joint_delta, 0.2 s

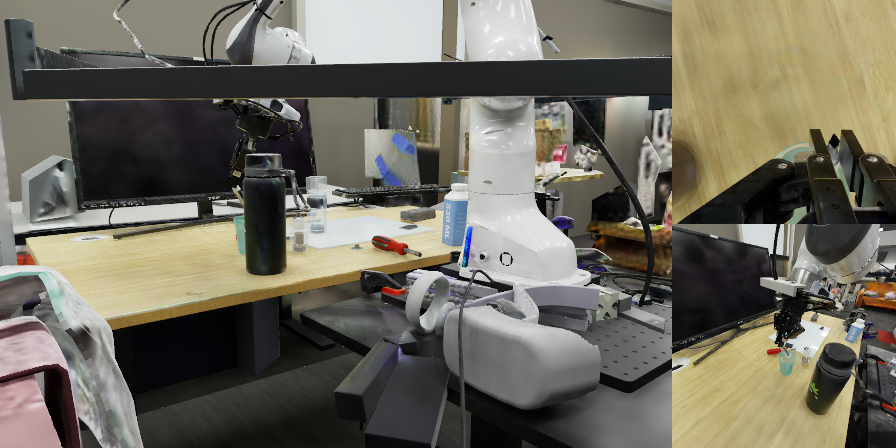R joints 41 10 -17 -132 45 152 94, 519 259 168, 14 37 -92, 94 -33 1, 14. Camera -585 776 286, 80 -58 -18, -59 -81 0

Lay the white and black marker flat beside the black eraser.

R503448486494434461559487
